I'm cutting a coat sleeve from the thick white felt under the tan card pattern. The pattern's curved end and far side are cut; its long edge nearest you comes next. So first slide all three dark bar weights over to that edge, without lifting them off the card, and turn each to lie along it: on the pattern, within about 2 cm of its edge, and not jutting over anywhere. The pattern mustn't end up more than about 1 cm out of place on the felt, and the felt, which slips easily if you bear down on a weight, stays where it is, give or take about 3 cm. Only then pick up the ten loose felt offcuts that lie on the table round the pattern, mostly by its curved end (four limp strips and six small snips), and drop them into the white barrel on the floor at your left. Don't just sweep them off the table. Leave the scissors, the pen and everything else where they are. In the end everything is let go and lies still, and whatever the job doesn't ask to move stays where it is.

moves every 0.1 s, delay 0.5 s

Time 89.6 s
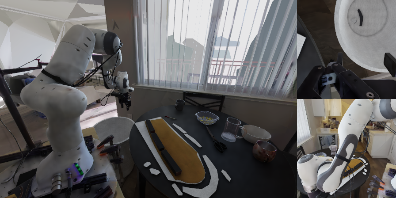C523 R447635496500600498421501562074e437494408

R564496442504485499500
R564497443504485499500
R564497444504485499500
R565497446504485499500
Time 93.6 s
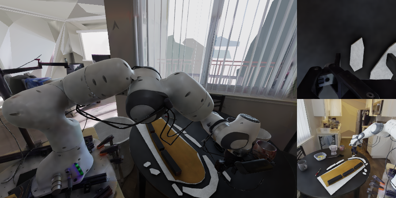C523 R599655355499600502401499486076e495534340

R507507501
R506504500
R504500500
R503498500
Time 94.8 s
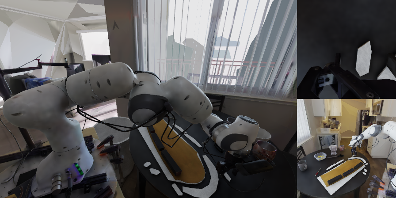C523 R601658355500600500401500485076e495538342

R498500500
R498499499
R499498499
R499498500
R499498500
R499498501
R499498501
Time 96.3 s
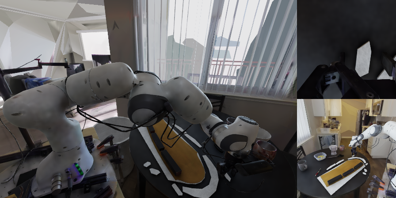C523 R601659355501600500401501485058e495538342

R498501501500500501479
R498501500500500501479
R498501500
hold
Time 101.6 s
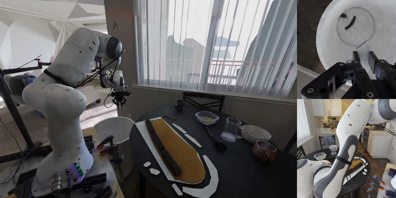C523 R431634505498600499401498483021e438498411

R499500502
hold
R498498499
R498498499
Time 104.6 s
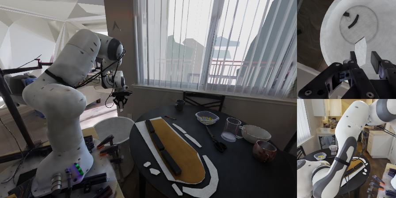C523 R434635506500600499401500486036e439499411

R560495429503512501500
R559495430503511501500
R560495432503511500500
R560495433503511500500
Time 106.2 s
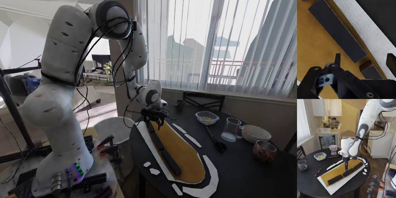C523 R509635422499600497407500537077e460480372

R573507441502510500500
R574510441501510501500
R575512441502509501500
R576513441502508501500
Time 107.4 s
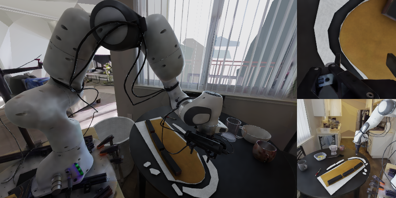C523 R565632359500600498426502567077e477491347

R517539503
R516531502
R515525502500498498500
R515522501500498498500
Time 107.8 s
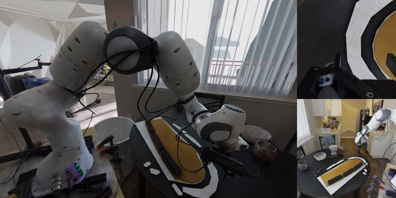C523 R576643346499600499426500567077e485503341

R514520501500498497500
R513519500500498497500
R513517500500498497500
R513515499500498497500
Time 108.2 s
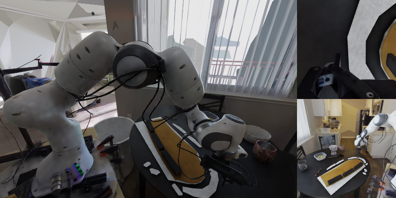C523 R577652347497600500426498567077e489511341

R513514499500498497500
R512513499500498497500
R512513500500498497500
R512513500500498497500
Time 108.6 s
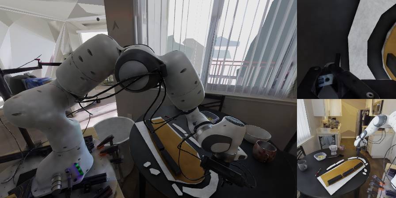C523 R578655347497600500426498567077e490513341

R510512500
R507509501
R504505501
R502500500
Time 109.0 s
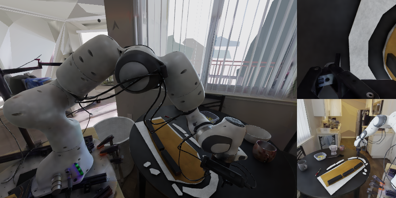C523 R578655347498600500426498567077e490514341

R501497500
R499496500
R498497500
R497498500
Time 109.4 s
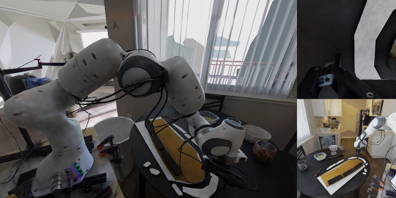C523 R581659347500600500425500566077e491517341

R497498500
R497498500
R497498500
R497498500
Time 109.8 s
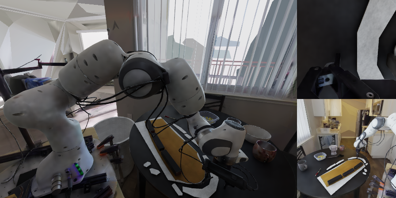C523 R582659347501600500425501566077e492518342

R497498500
R497498500
R497498500
R497498500
R497498500
R497498500
R498498500
R498499500
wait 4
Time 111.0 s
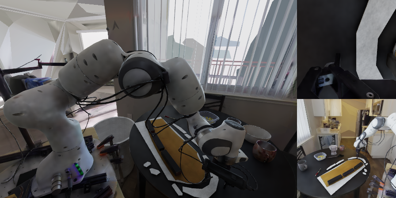C523 R581659347500600500425500566077e491518342

hold
R500500499500500501460
R500500499500500501460
R501500499500500500460
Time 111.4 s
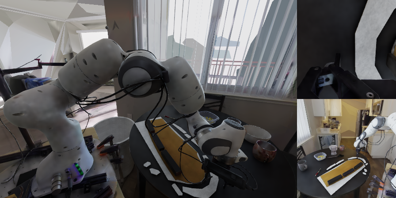C523 R581658347500600500425500566077e491517342

R502500500500500500460
R502500500500500500460
R502500500500500500460
R502500500500500500467
R502501500500500500467
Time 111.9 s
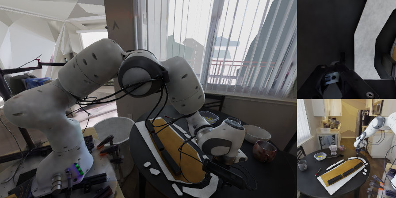C523 R580658347499600500425500566058e491517342

R502501500500500500467
R502501500
hold
hold
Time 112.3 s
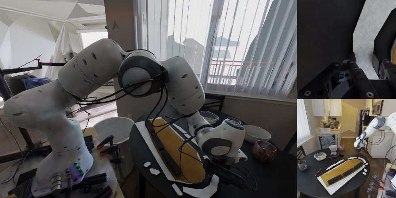C523 R580658347499600500425500566032e491517342

R501502500
R501493500
R501484500
R500459501
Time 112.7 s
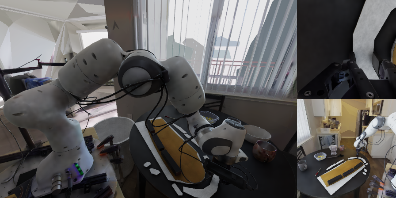C523 R581658347499600500425500566032e491517342

R499435501
R496412502
R492398502
R478399514
R467406526
R450432548
R438454564
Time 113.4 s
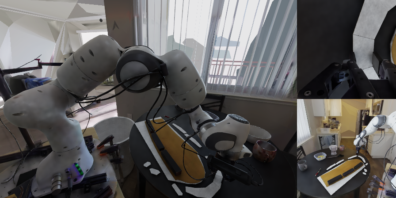C523 R584649346500600499425501566032e489512342

R430476575
R427489579
R429495578
R433497576
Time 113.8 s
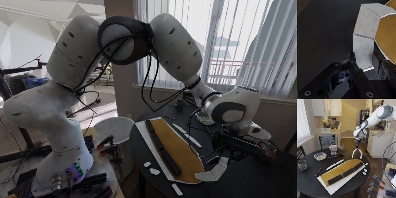C523 R583619350500600500425500566032e480495343

R435497574500501497490
R437496573500501496490
R439495573500502496490
R440495573500502496490
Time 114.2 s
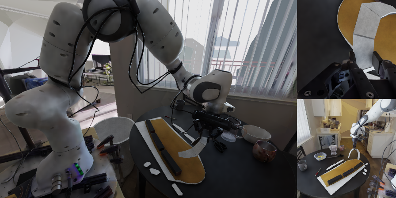C523 R566611374497600500424498565032e470483350

R441495573500501496490
R443495573500501496490
R444496573500501496490
R445496572500501496490
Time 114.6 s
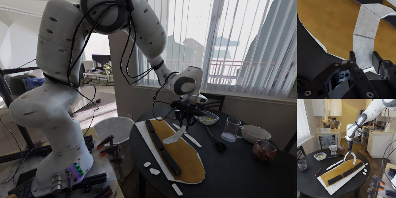C523 R548611399496600499424497565032e462478358

R446497572500501496490
R446498572501501496490
R445498571501501496490
R445499572501501496490
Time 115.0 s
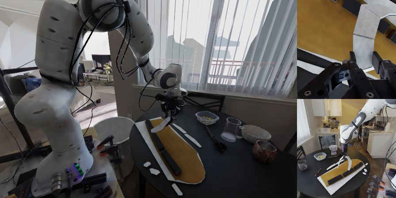C523 R530611424496600499424497565032e456476366

R442500572501501496490
R440503571501501497490
R436504568
R434505566
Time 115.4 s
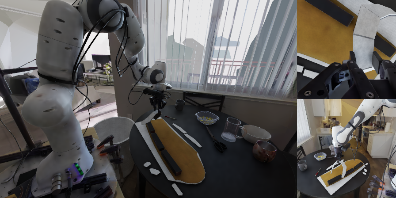C523 R511610446496600499424498565032e452475374

R432505562
R429505559
R426504556
R424504553
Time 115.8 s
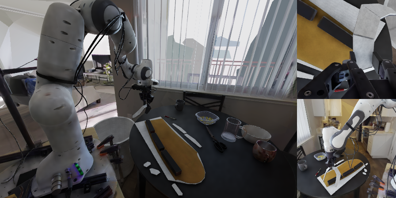C523 R491609468499600500424499565032e447476381

R421504550
R420504547
R422505544
R426505542
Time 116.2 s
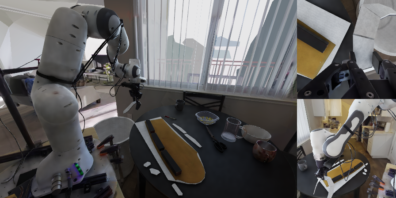C523 R468609486499600500424499566032e443479390

R444505534
R461505526
R482505517
R496505511
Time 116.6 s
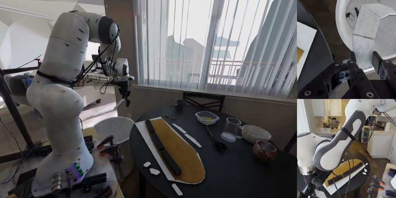C523 R442609500499600500424499565032e437483398

R503505507
R503504505
R503504504
R502503503
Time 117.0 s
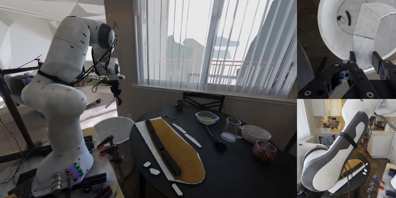C523 R423609509499600500424499565032e431486404

R501503503
R500502502
hold
hold
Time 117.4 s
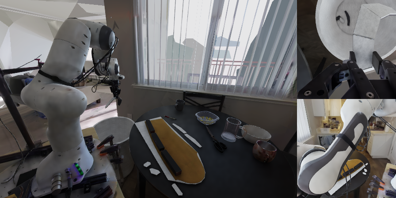C523 R422609510499600500425499566032e431488405

R498499500
R498499500
hold
hold
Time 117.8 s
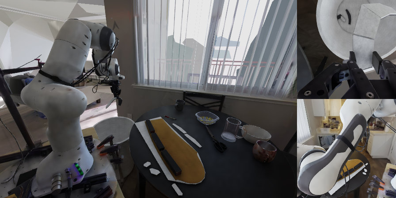C523 R423610511500600500425500566032e431488406

hold
hold
hold
R505501492500499500540
R509502485500498500540
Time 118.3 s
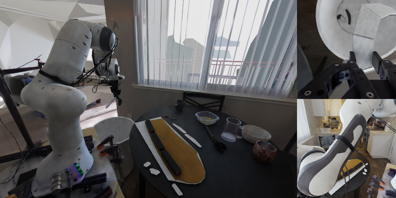C523 R423610511500600500425500566032e431489406

R523505464500493500540
R535507444500489500536
R546507426501485500526
R551505415502482500516
R552503408503481500506
R550502405503480500500
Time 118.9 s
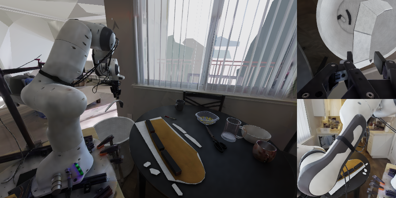C523 R423611510500600499425501566046e432488405

R548502403503480500500
R546502404503481500500
R545502405504481500500
R545502407504481499500
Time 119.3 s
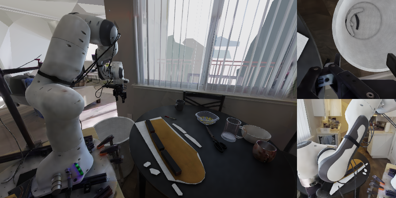C523 R437616493499600497417501555077e436483398

R546502408504481499500
R546502410504481498500
R547503411504481498500
R547503412504481498500
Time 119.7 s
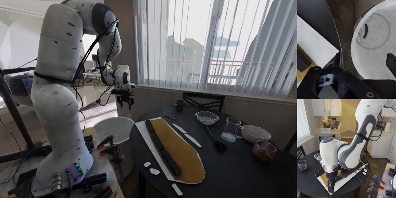C523 R453619468499600496407500538076e439475385

R548503412503481498500
R550503413503481497500
R550504414503481497500
R550504415504481497500
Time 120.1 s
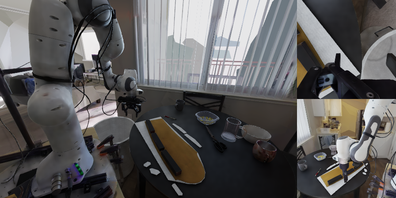C523 R468623442498600497402498520076e440470374

R549505415503481497500
R549506416503481496500
R549507417503480496500
R549510420503480497500
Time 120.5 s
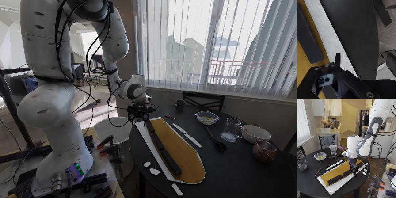C523 R483626417497600497400497501076e442468365

R549512421503481498500
R552514423503482498500
R554518424503487498500
R554522424502490498500
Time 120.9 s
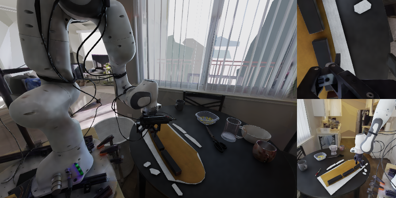C523 R499628391498600497402497483076e447469357

R550533429502494498500
R546542435502496499500
R534549455502497499500
R525553473502497499500
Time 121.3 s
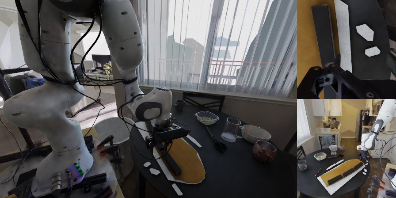C523 R513630366498600498406498466076e453471347

R516549489502498498500
R511542498502498497500
R509532501501498497500
R508523500500498496500
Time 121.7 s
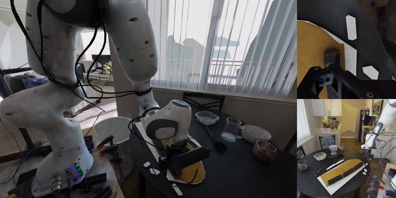C523 R526637343499600498408498461076e463478337

R508516499500499496500
R507512498500500496500
R506508498500500496500
R505507498500500496500
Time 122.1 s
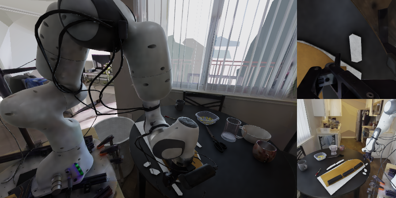C523 R529651339497600500408497460076e473489333

R505504498500501496500
R504502498500501496500
R504501498501501496500
R504500498501500496500
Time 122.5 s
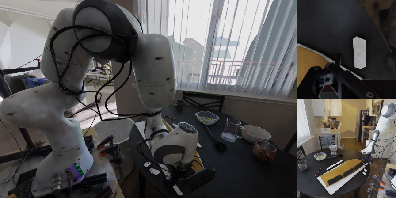C523 R530657339497600500409497459076e477493333

R504500498501500496500
R504500498501500497500
R502500498
hold
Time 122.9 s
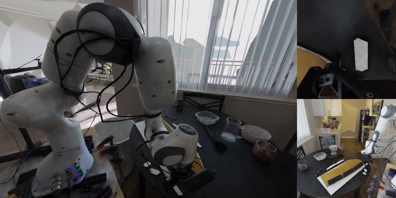C523 R530658339497600499409497459076e478495333

hold
hold
R498499500
R498499500
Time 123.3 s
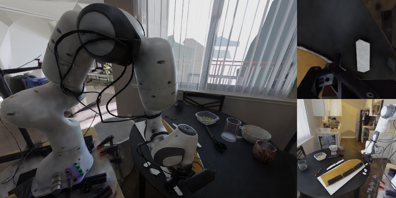C523 R531658339499600500409499459076e479495333

R498499500
R498499500
hold
hold
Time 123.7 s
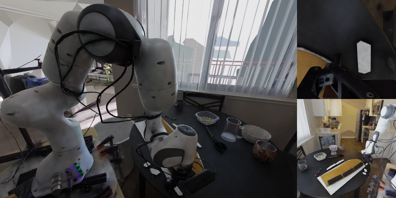C523 R531658339500600500409500459076e479495333

hold
hold
hold
hold
hold
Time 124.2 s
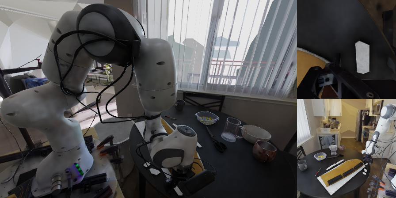C523 R531658338500600500409500459076e479495333

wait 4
R500498500500501500460
R500498500499501500460
R500498500499501500460
R500499500499501500460
R499499500499501500460
R499500500500501500460
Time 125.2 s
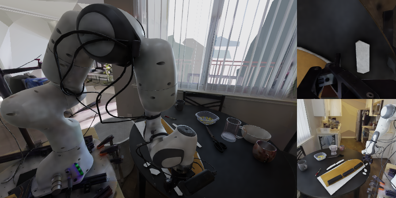C523 R531658339500600500409500459075e479495333

R500500500500501500468
R500500500500501500479
R500500500500500500480
R500500500500500500480
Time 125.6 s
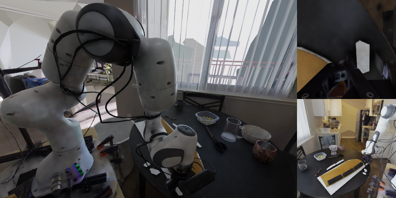C523 R531658338500600500409500459037e478495333

R500500500500500500480
hold
hold
hold
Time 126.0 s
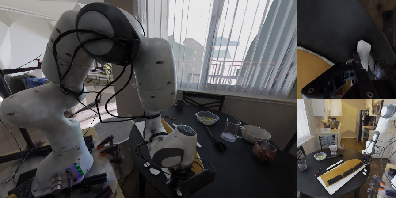C523 R531658339500600500409500459020e478494333

hold
R500492500
R500484500
R498461506
R495441512
R486436535
R477437553
R468453572
R464469582
R463483587498500503490
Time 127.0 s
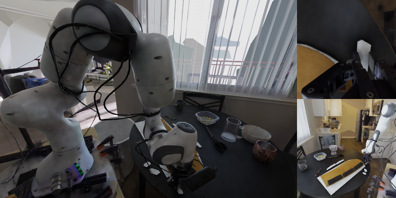C523 R532653340501600500409501459020e475491334

R465492587
R469496585
R472498584
R474498583
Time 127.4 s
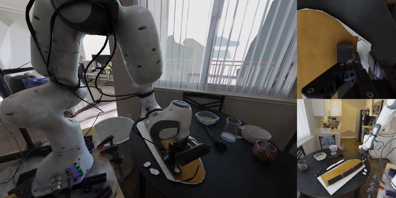C523 R528637356502600501409503459020e465480340

R476498584
R479499586
R481500588
R482503589
